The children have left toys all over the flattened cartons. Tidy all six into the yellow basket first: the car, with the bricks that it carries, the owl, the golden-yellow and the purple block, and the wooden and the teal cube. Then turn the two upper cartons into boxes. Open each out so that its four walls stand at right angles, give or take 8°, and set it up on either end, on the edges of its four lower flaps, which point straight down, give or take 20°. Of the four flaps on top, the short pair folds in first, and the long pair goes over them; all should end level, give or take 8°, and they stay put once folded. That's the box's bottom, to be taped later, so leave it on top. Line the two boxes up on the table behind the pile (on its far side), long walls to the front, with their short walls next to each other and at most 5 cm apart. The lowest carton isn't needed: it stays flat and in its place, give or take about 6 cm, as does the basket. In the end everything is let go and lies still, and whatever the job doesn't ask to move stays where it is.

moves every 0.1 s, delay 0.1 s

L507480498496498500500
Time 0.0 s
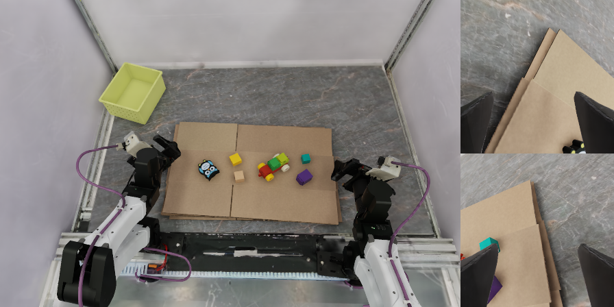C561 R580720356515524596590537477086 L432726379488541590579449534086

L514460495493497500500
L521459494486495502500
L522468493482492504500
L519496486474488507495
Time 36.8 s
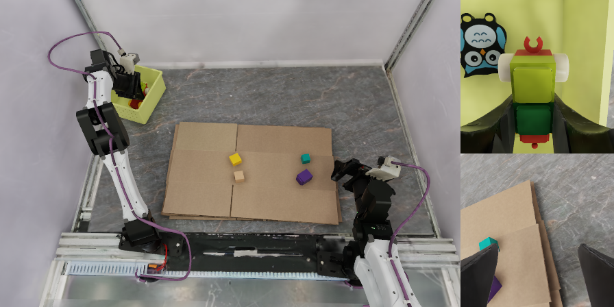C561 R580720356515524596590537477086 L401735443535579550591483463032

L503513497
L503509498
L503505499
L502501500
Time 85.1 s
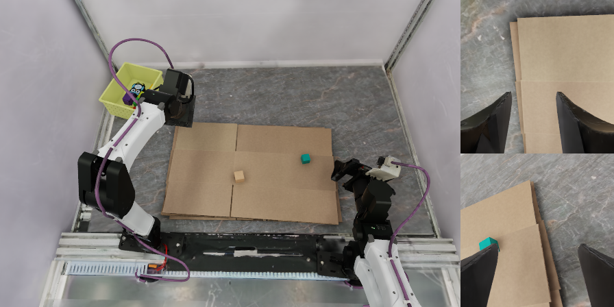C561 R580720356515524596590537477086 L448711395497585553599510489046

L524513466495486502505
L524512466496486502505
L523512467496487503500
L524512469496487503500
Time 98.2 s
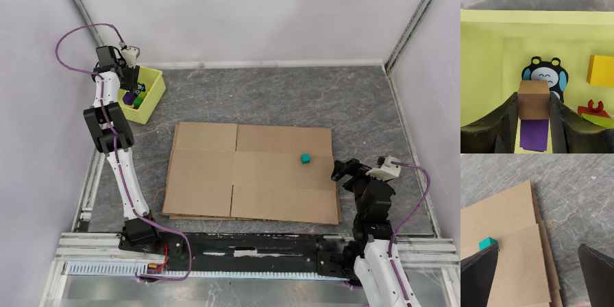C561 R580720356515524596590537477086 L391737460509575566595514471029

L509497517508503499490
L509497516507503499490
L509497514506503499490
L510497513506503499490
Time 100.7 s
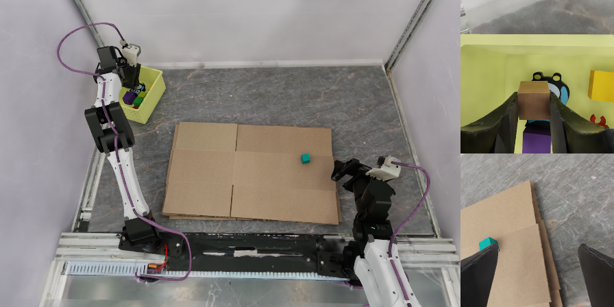C561 R580720356515524596590537477086 L392737464512569571594516470029

L501499498499500500512
L498495500
L495492502
L494492503
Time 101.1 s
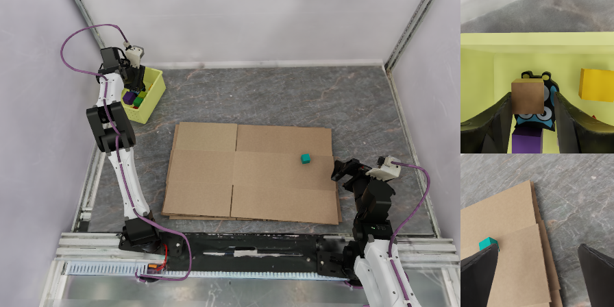C561 R580720356515524596590537477086 L395739463513571569594514468041

L493491503503498501500
L493467500505499501500
L492442497507499502500
L492419493508499502500
L492424495508499502500
L493415495510499502500
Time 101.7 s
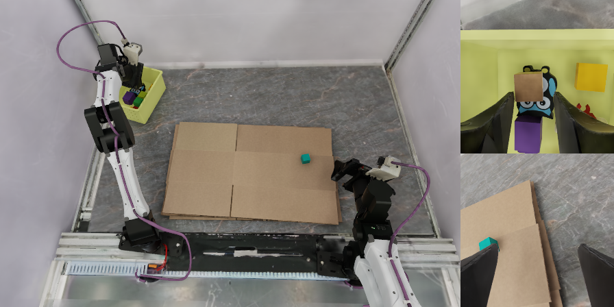C561 R580720356515524596590537477086 L395734461513572569594514468041

L510432487506503502500
L527446479501506501500
L539461476501509501500
L548473476501511501500
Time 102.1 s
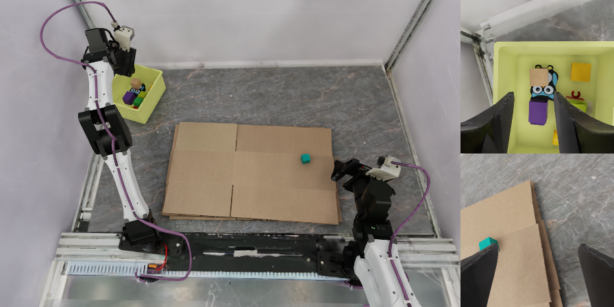C561 R580720356515524596590537477086 L395711459512566574593518469041

L550486479501512502500
L546492484502512502500
L542495486503512503500
L539496484503511502500
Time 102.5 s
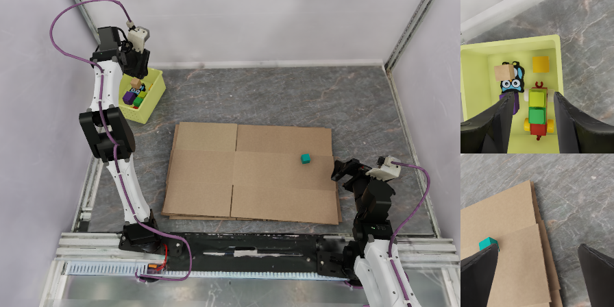C561 R580720356515524596590537477086 L410707451520568570590516459041

L526492490504508502500
L529489491505509502500
L532490490505509502500
L539495484504511502500
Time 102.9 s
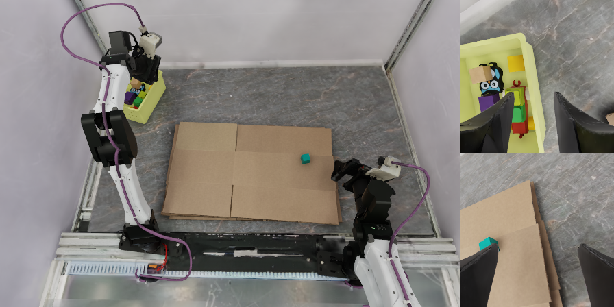C561 R580720356515524596590537477086 L421708445526570567586515451041

L531494489504509502500
L534492489504509502500
L534493489504509502500
L536497483502509503500
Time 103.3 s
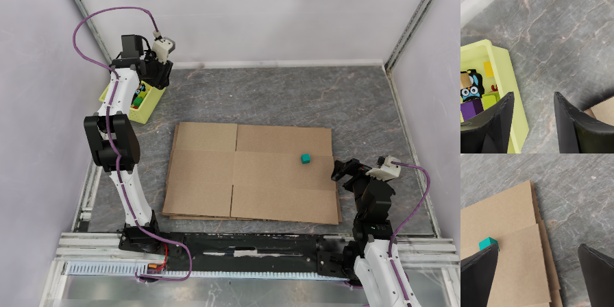C561 R580720356515524596590537477086 L432708439532571563581515443041

L540498480502510503500
L540498480502510504500
L538500480501509505500
L535501480500507504500
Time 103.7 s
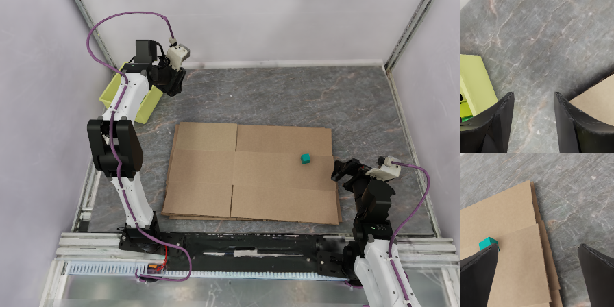C561 R580720356515524596590537477086 L445709431538572558575514435041

L533504478498506503500
L531506475496505503500
L523506480497503502500
L526505479497503502500
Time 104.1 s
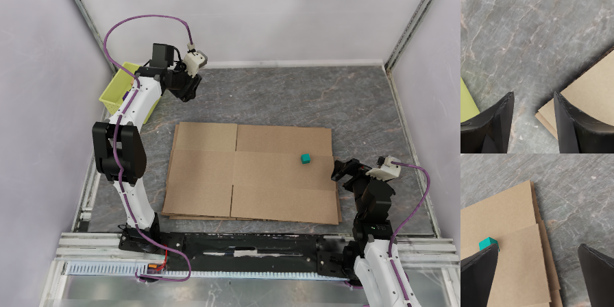C561 R580720356515524596590537477086 L456709426542573554568514428041

L528506478497504502500
L533505476497506503500
L523504482498504503500
L525504480498505503500
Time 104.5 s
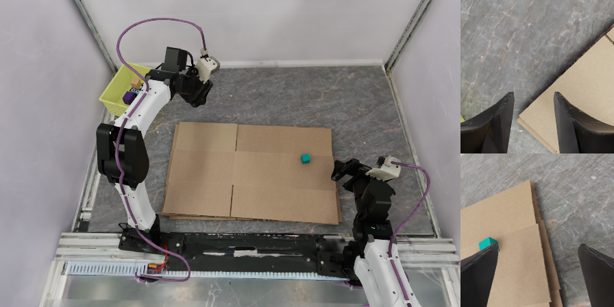C561 R580720356515524596590537477086 L465710420545575549564512424041

L527505479497505502500
L530506477497505503500
L523506482498504502500
L526506482498504502505
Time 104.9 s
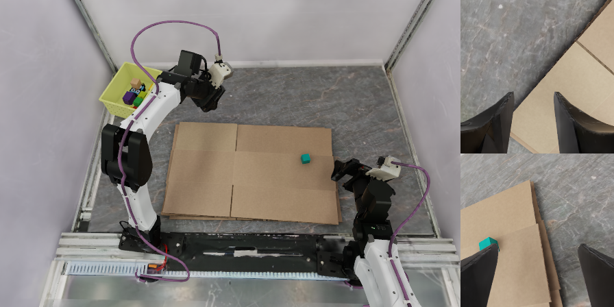C561 R580720356515524596590537477086 L477710413548576543556511418041

L528507484498505503505
L533507484497505503500
L526507489498504503500
L529507488498505502500
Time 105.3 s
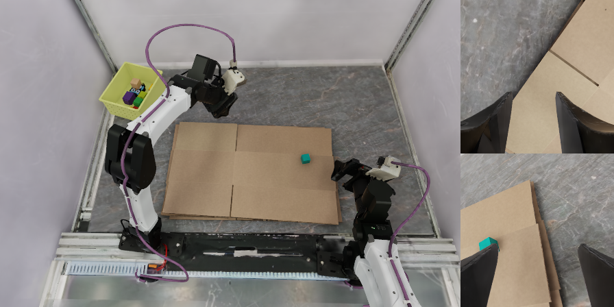C561 R580720356515524596590537477086 L487711407551577538549510414045

L531508489498505502500
L535510487497505503500
L529510490497504503500
L531511488497505503500
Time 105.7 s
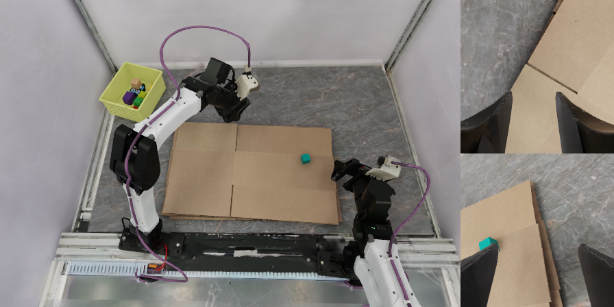C561 R580720356515524596590537477086 L496711402554577533542509410045

L531511487497505503500
L535510486497506503500
L528510490498504503500
L530511487498505503500
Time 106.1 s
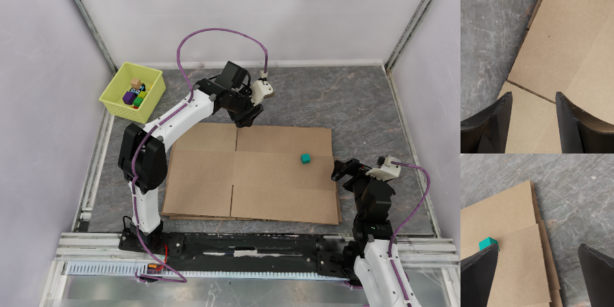C561 R580720356515524596590537477086 L505711397556578528536507407045

L531511486497505503500
L536511485497506503500
L530511488497505503500
L530512485496506502500
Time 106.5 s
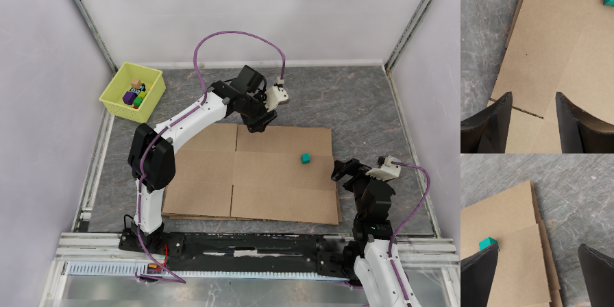C561 R580720356515524596590537477086 L517712391558579521527506404045

L532511482496507502500
L538510481495508501500
L533511483495507501500
L534512480495507502500
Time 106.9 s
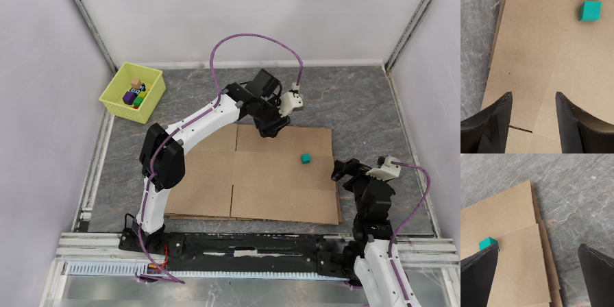C561 R580720356515524596590537477086 L525712386559579516521504402045

L535514477495508502500
L540512476495509502500
L530513482496506502500
L529515481495506503500
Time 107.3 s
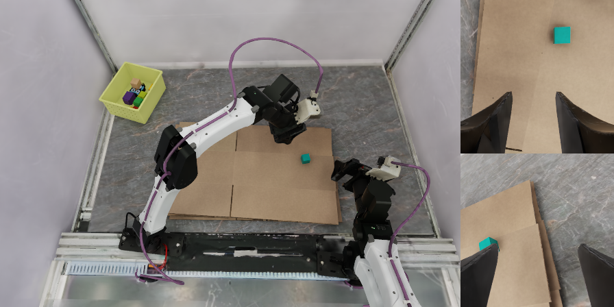C561 R580720356515524596590537477086 L538712379560579508511502401045

L529517480495506504500
L533515481496507503500
L527517482496506503500
L518524485496505504500
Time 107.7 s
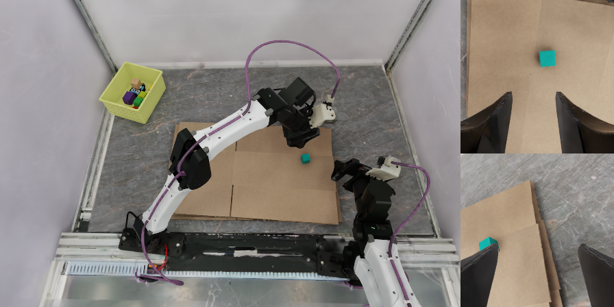C561 R580720356515524596590537477086 L547713375561579504505501400045

L512526491497503504500
L510527498498501503500
L509526501499501503500
L510523501
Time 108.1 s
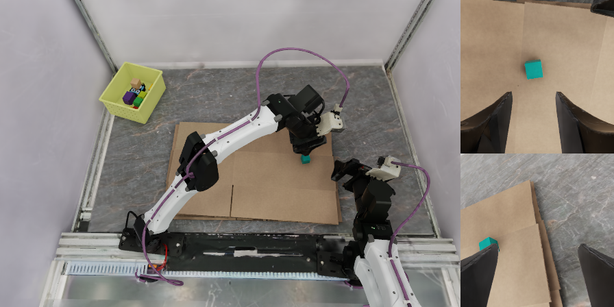C561 R580720356515524596590537477086 L551718371558581500501499400045

L512519501
L512518500
L512517500
L511518501
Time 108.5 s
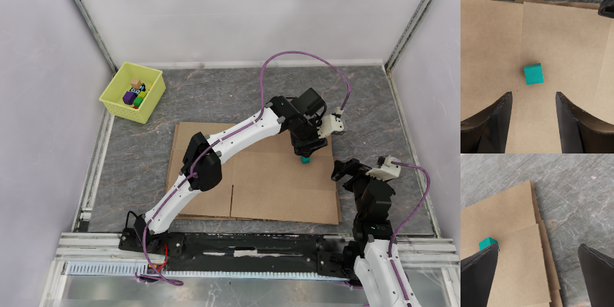C561 R580720356515524596590537477086 L552721371557582499501498400045

L511516502
L510513503
L510510503
L510508503
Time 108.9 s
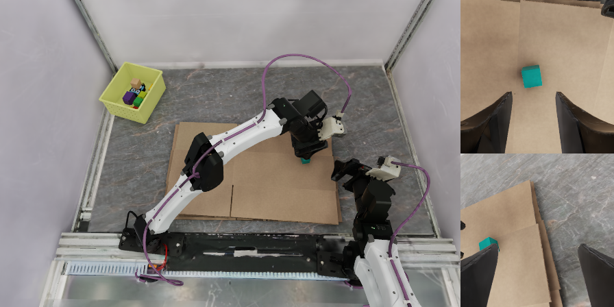C561 R580720356515524596590537477086 L553723371556583498500497400045

L509508503
L507509502
L504507501
L502503501
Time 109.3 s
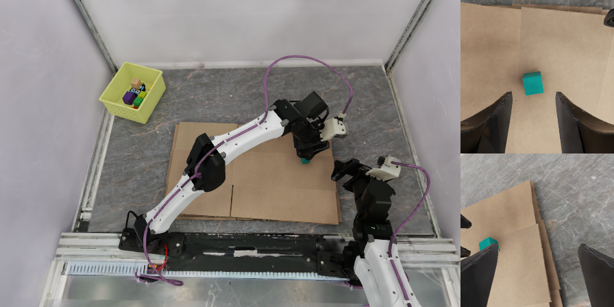C561 R580720356515524596590537477086 L555725371557582498500498400045

hold
L500498502
L499498502
L499498501
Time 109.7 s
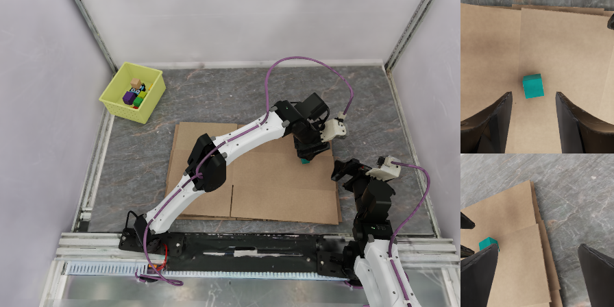C561 R580720356515524596590537477086 L555726371557582498500498400045

hold
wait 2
L500508501501493500500
L500515501501486500500
L499516500500486501500
